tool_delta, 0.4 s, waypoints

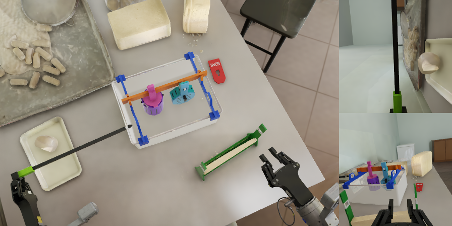R 250 836 177, -58 -4 81, 80 16 58, 25. L -381 855 125, -44 0 90, 2 100 1, 15. Camera 968, 0 94 33, 100 0 0

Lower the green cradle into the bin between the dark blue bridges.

R502533526492488482502 L500500500500500500485
